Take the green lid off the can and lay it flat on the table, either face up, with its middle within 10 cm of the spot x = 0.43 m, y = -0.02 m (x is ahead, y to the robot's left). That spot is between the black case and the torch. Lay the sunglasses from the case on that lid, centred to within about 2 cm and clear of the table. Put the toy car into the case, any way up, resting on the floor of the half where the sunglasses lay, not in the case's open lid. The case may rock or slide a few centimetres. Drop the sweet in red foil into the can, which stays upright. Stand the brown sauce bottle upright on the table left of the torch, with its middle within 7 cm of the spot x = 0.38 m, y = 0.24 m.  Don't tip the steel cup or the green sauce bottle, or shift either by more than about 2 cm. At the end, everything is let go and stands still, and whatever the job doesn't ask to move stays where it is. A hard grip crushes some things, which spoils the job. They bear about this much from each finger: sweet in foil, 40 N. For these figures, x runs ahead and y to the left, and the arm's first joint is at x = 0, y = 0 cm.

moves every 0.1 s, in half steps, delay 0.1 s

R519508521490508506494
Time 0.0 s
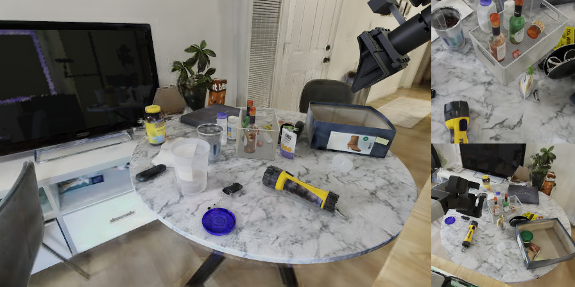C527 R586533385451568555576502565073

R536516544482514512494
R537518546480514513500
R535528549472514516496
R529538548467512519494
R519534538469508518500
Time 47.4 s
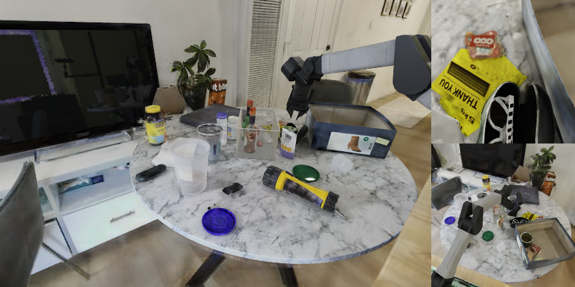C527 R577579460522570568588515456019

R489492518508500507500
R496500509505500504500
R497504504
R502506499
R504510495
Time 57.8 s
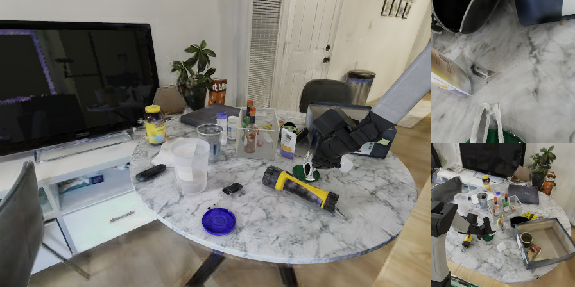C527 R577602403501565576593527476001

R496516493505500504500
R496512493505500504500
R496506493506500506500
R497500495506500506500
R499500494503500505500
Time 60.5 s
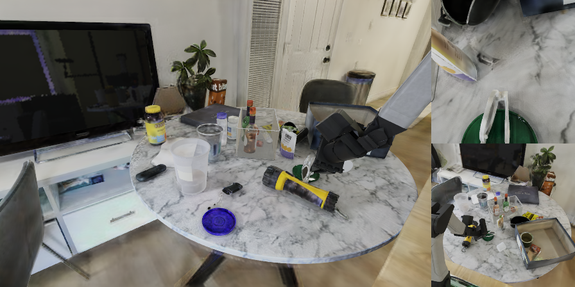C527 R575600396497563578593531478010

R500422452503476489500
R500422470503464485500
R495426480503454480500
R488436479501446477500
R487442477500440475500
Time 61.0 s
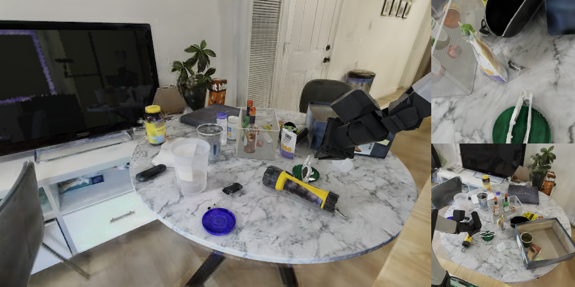C527 R573583390486558580595531495010

R482452480501438474500
R473454485502436476500
R467462494504438479500
R460462497504436482500
R454464500506436485507
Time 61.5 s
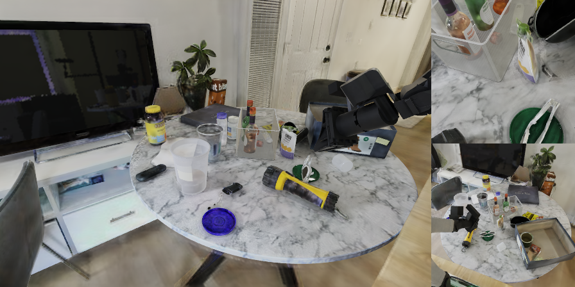C527 R569576387467560573594519527010

R450464501506436485507
R447472500508436486508
R445482501507436484500
R448498502506436483506
R451508502504436482500
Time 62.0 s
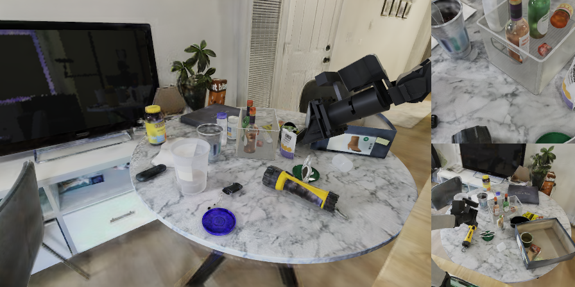C527 R560570388447559561580511559021

R453512499503436480506
R453512499504436482500
R451510498504436482506
R452512497504436482500
R455512498504436482506
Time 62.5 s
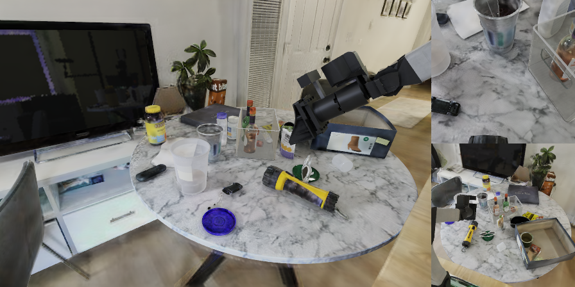C527 R549571389433562541553502585030

R459514496504436482500
R460516495504436482507
R462518494503436480500
R464520493503436480506
R466520492503436480500
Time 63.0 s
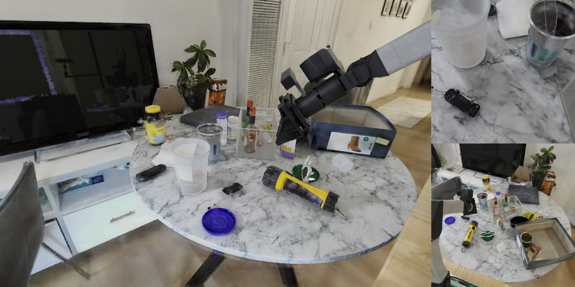C527 R539570390428567519520494598038

R467522491503436480506
R469524490501436481500
R472528486501438481507
R473532481500436479505
R476538477500436479507
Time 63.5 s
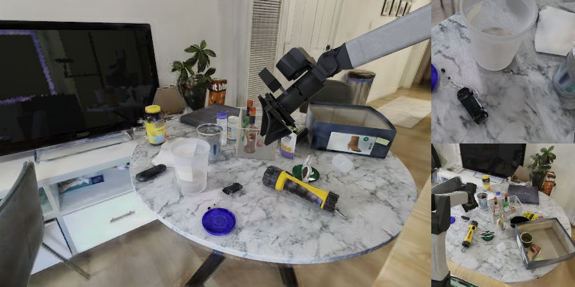C527 R532571392430571501489489599046

R477542476498436480500
R480548468498436480500
R482550464496440481500
R491546464496452484500
R499542466494460485500
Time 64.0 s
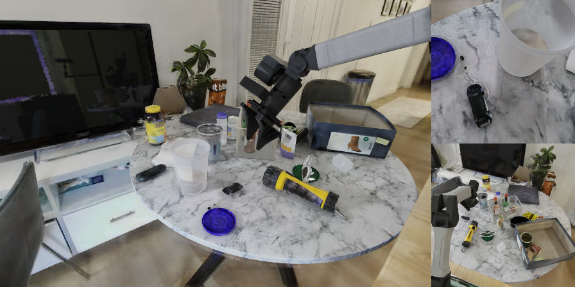C527 R524576392439577482457487589051

R506538469493468488500
R502534476495472491500
R501534477495474491500
R496532477496476493500
R493532479494476494500
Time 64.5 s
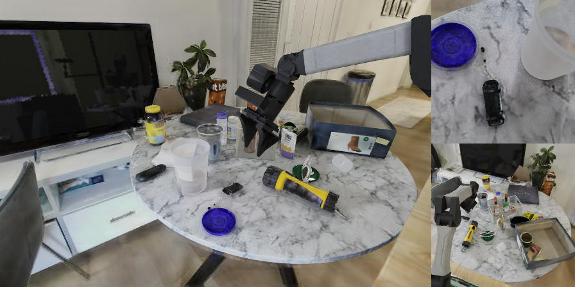C527 R524580390447581474443489582051

R495530480494478494500
R499526482494484497500
R504522482494488497500
R504518482494492497500
R504518482494492497500
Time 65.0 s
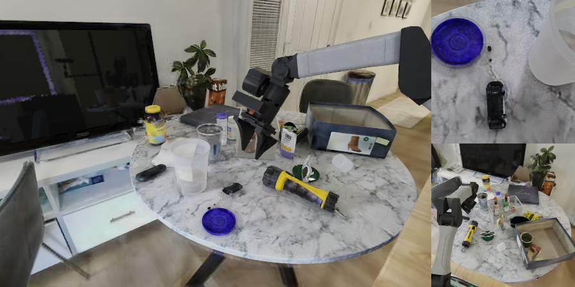C527 R523582389450582471437489577051

R502518483492494498500
R502518483492494498500
R501516486494494497500
R501514490495496498500
R498506497
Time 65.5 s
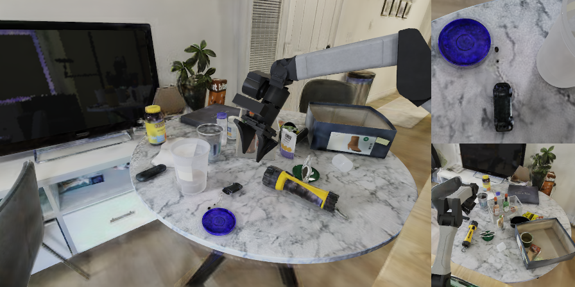C527 R524585387453582467435493576051

R497494502
R496492505
R496494505
R498496505
R498496505
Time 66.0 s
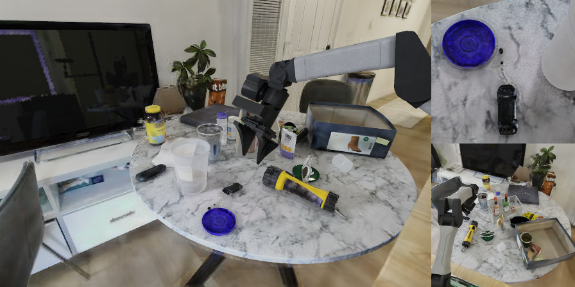C527 R524585387453581466434493575051

R500496504
R499498503
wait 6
R484520493506500499500
R469540485512500500500
R455560477518498499500
R448572472520498498500
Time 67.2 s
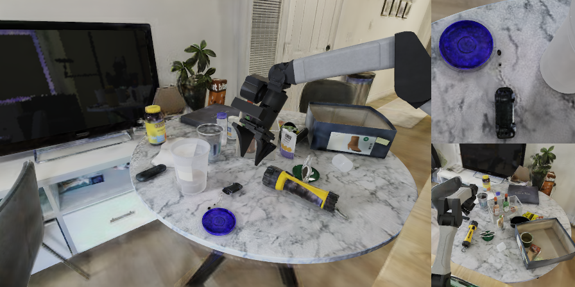C527 R522587385452581467434491574051

R455552486518500499500
R462558498517504497500
R475560505514506497500
R482560508513506495500
R484558509511506496500
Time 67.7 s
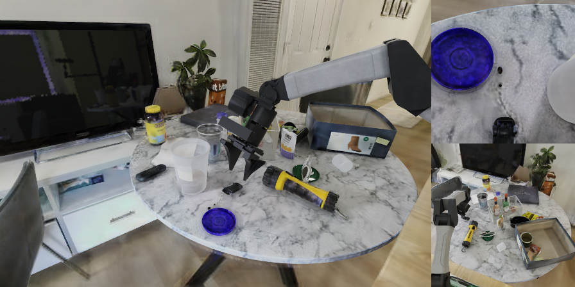C527 R513595380452583472432485571051

R487554501509506495500
R486550499507504496500
R490540499504504495500
R494538501504504495500
R493534504505504497500
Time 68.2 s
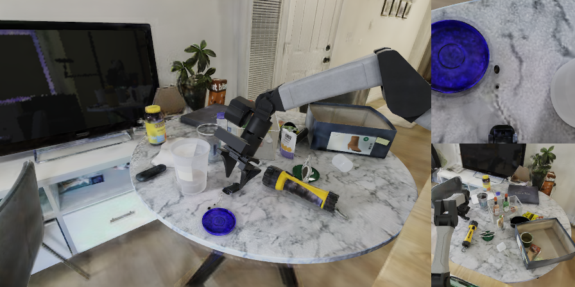C527 R512602379453584474432485572051

R490528506506504499500
R486528503504504500500
R488532502
R491530500
R490520503
